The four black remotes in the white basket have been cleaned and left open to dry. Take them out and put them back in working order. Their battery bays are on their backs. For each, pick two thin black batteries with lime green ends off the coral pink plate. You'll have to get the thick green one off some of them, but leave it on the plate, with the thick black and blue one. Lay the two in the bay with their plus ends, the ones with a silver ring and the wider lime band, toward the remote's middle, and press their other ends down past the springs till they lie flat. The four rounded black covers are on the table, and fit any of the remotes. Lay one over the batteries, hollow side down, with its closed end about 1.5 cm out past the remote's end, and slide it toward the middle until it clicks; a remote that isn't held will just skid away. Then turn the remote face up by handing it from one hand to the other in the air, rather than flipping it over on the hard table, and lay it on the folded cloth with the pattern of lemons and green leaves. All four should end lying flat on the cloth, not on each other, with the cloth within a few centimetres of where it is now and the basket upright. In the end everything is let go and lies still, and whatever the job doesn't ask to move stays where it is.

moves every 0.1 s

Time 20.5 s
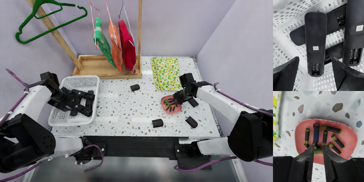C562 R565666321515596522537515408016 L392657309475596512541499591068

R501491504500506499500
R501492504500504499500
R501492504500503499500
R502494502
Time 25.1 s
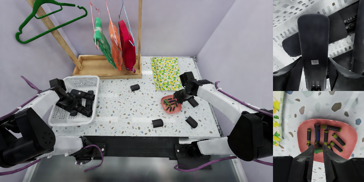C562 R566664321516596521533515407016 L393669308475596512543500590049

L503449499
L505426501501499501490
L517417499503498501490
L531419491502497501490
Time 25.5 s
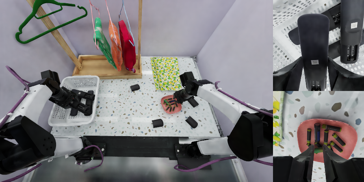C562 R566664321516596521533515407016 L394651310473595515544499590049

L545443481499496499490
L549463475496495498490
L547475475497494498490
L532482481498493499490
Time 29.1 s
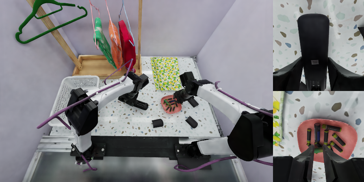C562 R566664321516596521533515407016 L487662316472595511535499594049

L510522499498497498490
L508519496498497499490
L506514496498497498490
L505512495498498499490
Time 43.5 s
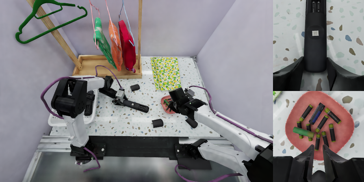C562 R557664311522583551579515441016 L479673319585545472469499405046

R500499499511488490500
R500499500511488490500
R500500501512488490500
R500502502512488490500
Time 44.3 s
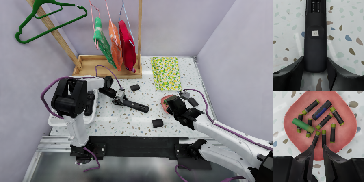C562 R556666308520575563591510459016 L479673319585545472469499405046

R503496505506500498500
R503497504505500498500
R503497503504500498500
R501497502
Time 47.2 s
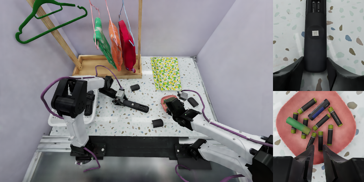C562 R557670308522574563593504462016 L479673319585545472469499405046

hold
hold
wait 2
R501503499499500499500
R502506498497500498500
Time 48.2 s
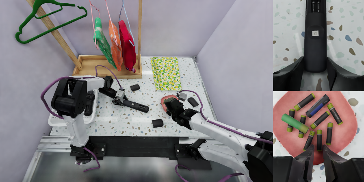C562 R558673307524576560593501463016 L479673319585545472469499405046

R501505498498500498500
R501504499
R503502499
R503501498
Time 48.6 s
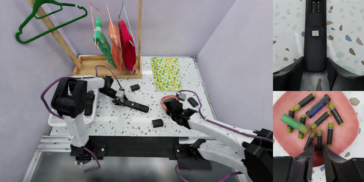C562 R557674307524577560593500463016 L479673319585545472469499405046

R503501498
R502501498
R502501498
R502501498
R502501498
R503501498
R502501498
R502501498
R502500498
R502500499
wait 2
R500499500500500499484
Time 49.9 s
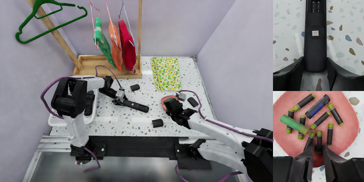C562 R558674307525577559593499463013 L479673319585545472469499405046

R501499500500500499484
R499500500500500500491
R499499501500500501491
R498499501500500501491
R499499501
R498499501
R498499501
R498499501
R498499501
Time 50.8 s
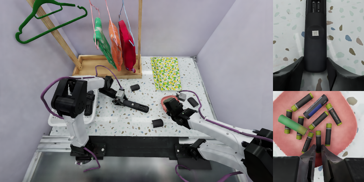C562 R558674306525577559593498463009 L479673319585545472469499405046

R498499501
R498500501
R498500501
hold
R498500501
R498500501
R498500501
hold
R498488501
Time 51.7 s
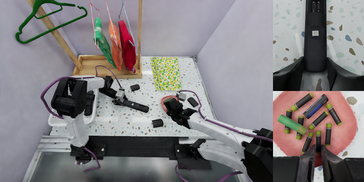C562 R558674306525577558593498463009 L479673319585545472469499405046

R498477501500498500492
R494469501499490499491
R492464504500483499491
R486469504499478497491
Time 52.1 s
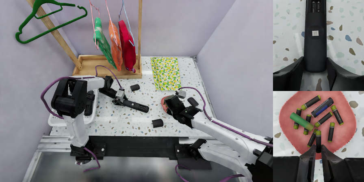C562 R556667307519579559596498472009 L479673319585545472469499405046

R482476503498475496491
R477482503497473495491
R474486504498472496491
R469489504498471496491
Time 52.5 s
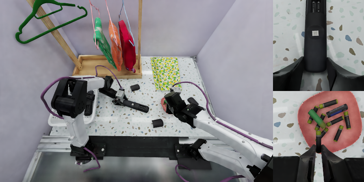C562 R550662307507581558600494496009 L479673319585545472469499405046

R467491505498471496491
R466492506498471496491
R466492506499471497492
R466493506499471498491
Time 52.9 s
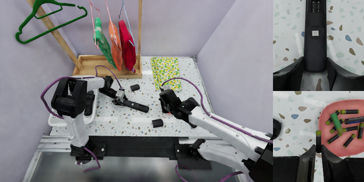C562 R541662308495584554597491523009 L479673319585545472469499405046

R466494506499471498491
R464494507499471498491
R464494507499471498491
R464494506499471499492
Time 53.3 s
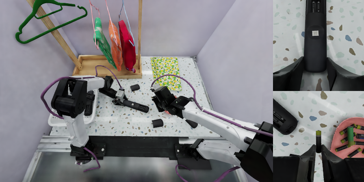C562 R531662310484587546587491548009 L479673319585545472469499405046

R465495505499471499491
R465496504499471499491
R464497503499471499491
R464497503499470499491
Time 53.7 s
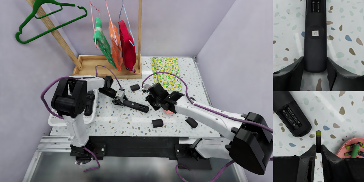C562 R522662311475589537571491570009 L479673319585545472469499405046

R465497503499471499491
R474496502500478500491
R477497501500480500491
R480498500500482500491
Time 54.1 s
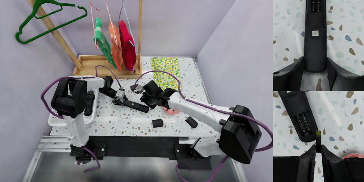C562 R516663312470591528555492583009 L479673319585545472469499405046

R478498501500482500491
R481498501500485501491
R484498500501487501491
R486499500501488501491
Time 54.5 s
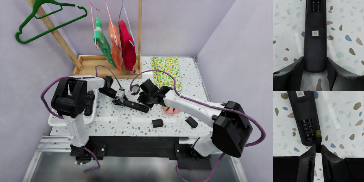C562 R512664313467592522544494590009 L479673319585545472469499405046

R485500500501489501491
R484500501500488501491
R485500501500489501491
R487498501501490502491
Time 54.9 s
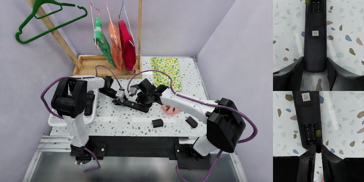C562 R509666313467593518535495593009 L479673319585545472469499405046

R490497500501493502491
R492496499502495502491
R492496500502497502491
R492495500502498502491
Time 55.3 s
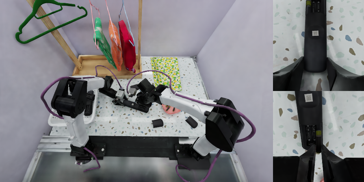C562 R509666313466593516532495595009 L479673319585545472469499405046

R492495500502498502491
R493495501502498502491
R495496502
R497497503
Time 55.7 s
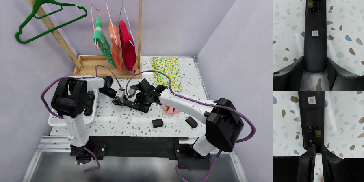C562 R508666312466592516530494595009 L479673319585545472469499405046

R498498503
R498497502
R498498502
R498498502
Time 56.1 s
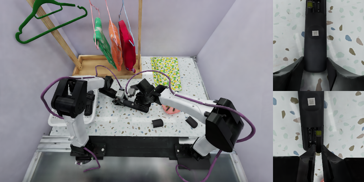C562 R507666313465592517530494595009 L479673319585545472469499405046

R499498501
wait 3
R500501498498501501491
R500503495497502502491
R501504494496503503491
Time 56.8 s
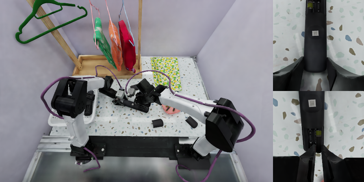C562 R506665313463592517530495595009 L479673319585545472469499405046

R501504495497503502491
R503505495497503501491
R506505495497503500491
R507505495497503500491
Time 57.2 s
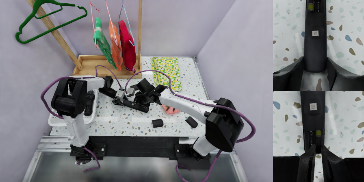C562 R505665313461591516530496595009 L479673319585545472469499405046

R507505495497503499491
R507506495497503499491
R507505495497503499491
R506505495498502499491
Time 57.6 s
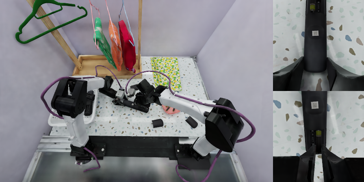C562 R506666311462591515531497595009 L479673319585545472469499405046

R504502497
R502499499
R500497501
R499497501
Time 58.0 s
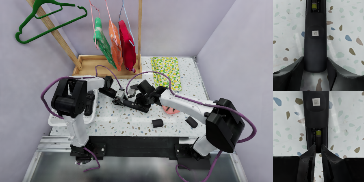C562 R507667311462591514532498595009 L479673319585545472469499405046

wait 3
R501500502500501500491
R501500503
R501500503
R501500503
R501500503
R501500503
R501500503
R501500502
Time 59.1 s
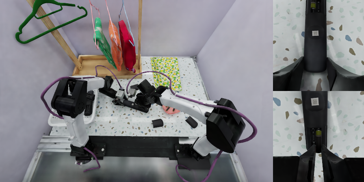C562 R507666311462591515532498595009 L479673319585545472469499405046

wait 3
R500504500499500498491
R501508499497500498491
R501511499497500497491
R502514498496500496491
R502516498496500496491
R502515498496500496491
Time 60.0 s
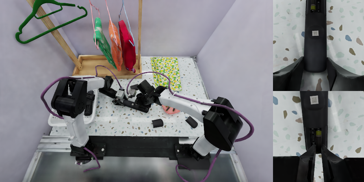C562 R508669311464592513532499595009 L479673319585545472469499405046

R498509500498500498491
R493505502499499500491
R489501505500499502491
R486500506501499503491
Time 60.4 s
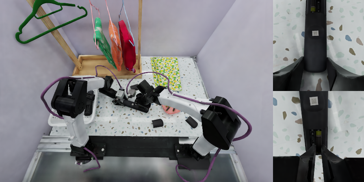C562 R507669311464592513532500595009 L479673319585545472469499405046

R484500506501499504491
R483500507502499504491
R484500507502498504491
R484500507502498504491
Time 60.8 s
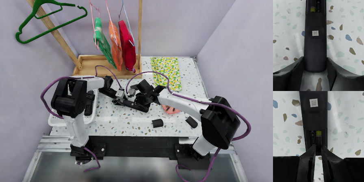C562 R506669312463592513533500594009 L478673319585545472470499405046

R486500507502499504514
R485500506502498504507
R485500506502498504506
R489502504
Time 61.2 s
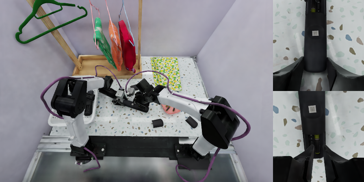C562 R504668314460590515532499595017 L478673319585545472470499405046

R494504501
R498504499
R500502498
R505497496498500496500
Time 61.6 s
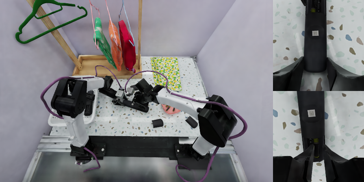C562 R503669314459590515532499595017 L478673319585545472470499405046

R510493493496501492500
R512490492496501492500
R514490491496501493500
R517497490497501493500
